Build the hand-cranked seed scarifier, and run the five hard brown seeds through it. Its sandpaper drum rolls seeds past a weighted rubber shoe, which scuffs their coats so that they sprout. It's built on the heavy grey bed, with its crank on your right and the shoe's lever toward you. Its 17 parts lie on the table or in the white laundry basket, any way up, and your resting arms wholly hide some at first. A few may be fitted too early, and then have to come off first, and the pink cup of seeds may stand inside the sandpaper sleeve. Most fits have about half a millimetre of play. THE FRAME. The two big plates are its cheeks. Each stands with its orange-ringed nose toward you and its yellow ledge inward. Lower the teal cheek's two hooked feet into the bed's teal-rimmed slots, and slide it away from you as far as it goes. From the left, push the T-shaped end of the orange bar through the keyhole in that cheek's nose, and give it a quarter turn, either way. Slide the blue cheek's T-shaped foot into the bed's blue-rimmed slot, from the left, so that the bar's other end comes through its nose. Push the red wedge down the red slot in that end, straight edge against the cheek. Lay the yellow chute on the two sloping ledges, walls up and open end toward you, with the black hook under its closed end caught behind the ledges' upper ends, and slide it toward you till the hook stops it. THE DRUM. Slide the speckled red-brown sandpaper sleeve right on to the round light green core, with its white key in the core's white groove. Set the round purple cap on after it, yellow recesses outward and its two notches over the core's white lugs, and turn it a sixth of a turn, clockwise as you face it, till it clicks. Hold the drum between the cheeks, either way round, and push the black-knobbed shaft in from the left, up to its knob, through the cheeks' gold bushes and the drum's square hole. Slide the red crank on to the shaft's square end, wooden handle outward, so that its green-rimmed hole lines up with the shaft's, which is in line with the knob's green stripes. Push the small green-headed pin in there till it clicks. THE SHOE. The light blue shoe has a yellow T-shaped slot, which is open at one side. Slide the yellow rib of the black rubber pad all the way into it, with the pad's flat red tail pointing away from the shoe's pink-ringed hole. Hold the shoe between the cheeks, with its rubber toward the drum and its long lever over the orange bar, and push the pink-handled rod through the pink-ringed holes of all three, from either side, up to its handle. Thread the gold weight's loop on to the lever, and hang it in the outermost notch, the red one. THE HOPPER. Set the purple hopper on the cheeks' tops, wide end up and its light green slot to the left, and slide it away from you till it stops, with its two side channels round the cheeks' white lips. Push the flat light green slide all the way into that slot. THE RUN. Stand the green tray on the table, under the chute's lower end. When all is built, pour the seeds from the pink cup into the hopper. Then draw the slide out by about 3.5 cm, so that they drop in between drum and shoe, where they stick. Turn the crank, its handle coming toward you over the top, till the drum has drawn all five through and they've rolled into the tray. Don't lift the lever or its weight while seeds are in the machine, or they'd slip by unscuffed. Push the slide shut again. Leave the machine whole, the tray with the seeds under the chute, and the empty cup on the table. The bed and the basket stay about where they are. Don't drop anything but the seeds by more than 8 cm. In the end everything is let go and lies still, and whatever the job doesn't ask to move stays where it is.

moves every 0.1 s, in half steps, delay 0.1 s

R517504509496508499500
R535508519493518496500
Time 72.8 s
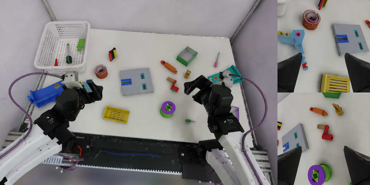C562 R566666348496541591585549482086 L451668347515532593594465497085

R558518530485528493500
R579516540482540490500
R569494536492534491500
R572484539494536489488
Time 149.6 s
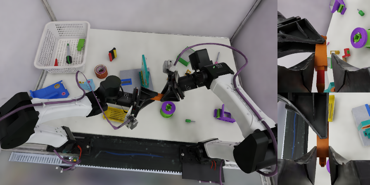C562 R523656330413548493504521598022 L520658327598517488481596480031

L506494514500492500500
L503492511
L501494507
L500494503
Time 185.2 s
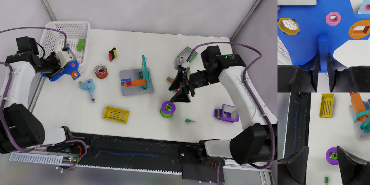C562 R532651331412548493504520598056 L412667368528576558552539424014

L570462554534514475490
L566462550533514476490
L572460547531516475490
L573456546533518473490
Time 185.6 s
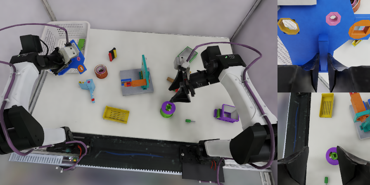C562 R532651331412548493504520598056 L419663374537567564552542426014

L575454545533518471490
L576456543533518471490
L570464543529516469490
L566470542526514469490
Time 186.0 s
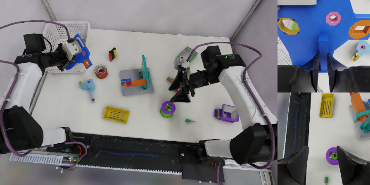C562 R532651331412548493504520598056 L428659378548556568553543427014

L559476540523512469490
L556484537520512469490
L559492534517514469490
L559494532517514469490
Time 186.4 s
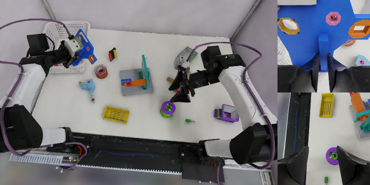C562 R532651331412548493504520598056 L433657382555546570557540428014

L559492526517514469490
L558490525517516469490
L558486522516516470490
L558486519516518470490
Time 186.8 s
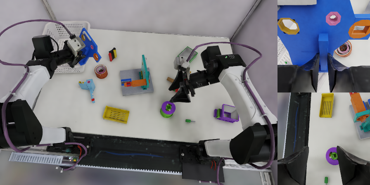C562 R532651331412548493504520598056 L439658385562537569560534428014

L559488512516518470490
L559490506514520472490
L559490501513520470490
L559488498513522473490
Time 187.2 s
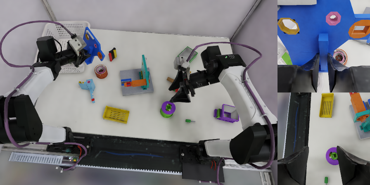C562 R532651331412548493504520598056 L445658386569528566560528425014

L558490493512522472490
L557492489510522473490
L555502485510524473490
L557508478507524473490
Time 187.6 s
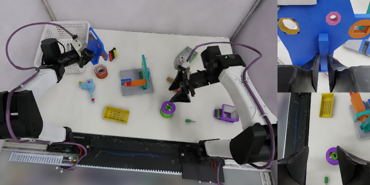C562 R532651331412548493504520598056 L451659385576519562558520421014

L555518468506528472490
L554526458504530473490
L550522454506530475490
L546518452507528479490
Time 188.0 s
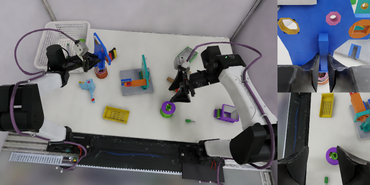C562 R532651331412548493504520598056 L456665381583512554553509416014

L543510449509526480490
L540508447509526483490
L536512442507526485490
L535514438506526486490
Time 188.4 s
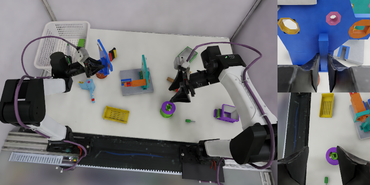C562 R532651331412548493504520598056 L460669376589505546546503411014

L532516435504526487490
L532516432504526490490
L530514428504524490490
L529516427503524492490
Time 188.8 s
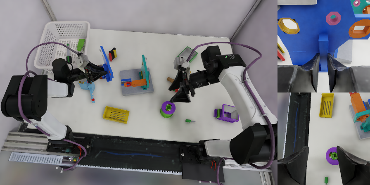C562 R532651331412548493504520598056 L463672368593501538538498407014

L522526434506522494490
L515532444507518499490
L517536458510514502490
L524534468513514504490
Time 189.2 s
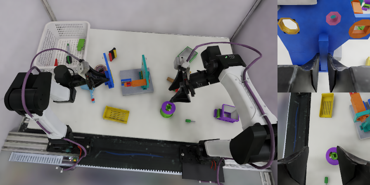C562 R532651331412548493504520598057 L465677362595500531530495405014

L533524479514512503490
L538514485514510503490
L535504490513506502490
L528498497513502502490
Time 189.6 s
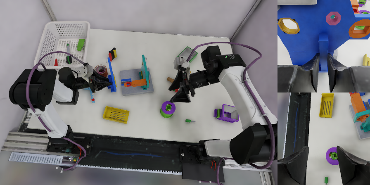C562 R532651331412548493504520598057 L469680359597501525525496403014

L523496503514498500490
L521496507514498500490
L523496509514498500490
L523494509513498502490
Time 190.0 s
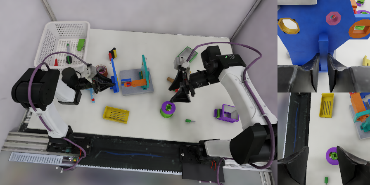C562 R532651331412548493504520598057 L472681359597501524524496403014

L518490510514498500490
L511490509514496500490
L507492507511496500490
L506492506511498500490
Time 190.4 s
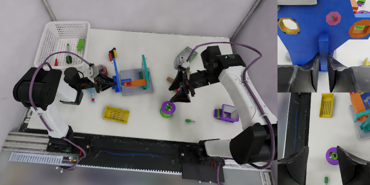C562 R532651331412548493504520598057 L474681360597501525525497403014

L506492503511498500490
L506492503511500500490
L506492503511500500490
L503494503510500499490
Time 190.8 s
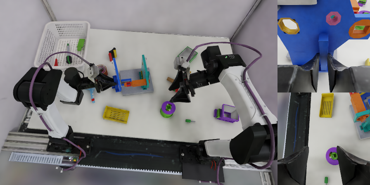C562 R532651331412548493504520598057 L474681360597501525525499403014

L501496501507500499490
hold
hold
hold
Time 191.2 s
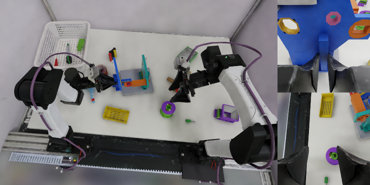C562 R532651331412548493504520598057 L474680361597499525525503403014

hold
L500504497
L500504497
L504504499
L510504499
L511506500
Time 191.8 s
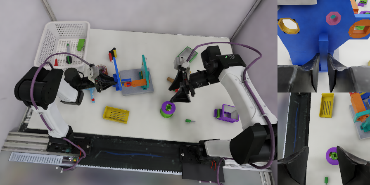C562 R532651331412548493504520598057 L475680360597499525525503403014

L511506500
L506508503
L503508503
L501504504
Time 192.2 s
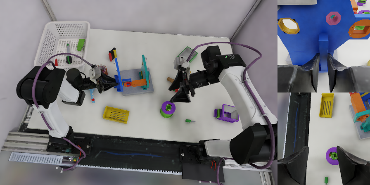C562 R532651331412548493504520598057 L476681360597500524524502403014

L500502503
hold
hold
hold
